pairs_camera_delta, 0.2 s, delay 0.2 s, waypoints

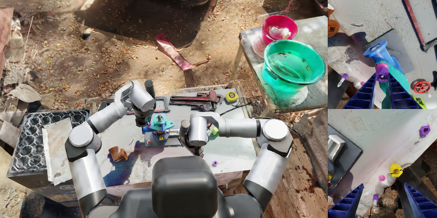R 126 213 1064, 2 44 90, 69 64 -33, 77. L -82 68 1087, 2 42 91, 45 -81 37, 24. Camera 1204, -2 -44 -90

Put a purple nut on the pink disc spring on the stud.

R: position x=+0 y=+0 z=+0 rotation rx=-0.2 ry=+0.0 rz=-0.2 grip=-1 | L: position x=+0 y=+2 z=+1 rotation rx=-0.6 ry=-0.2 rz=-0.5 grip=-11
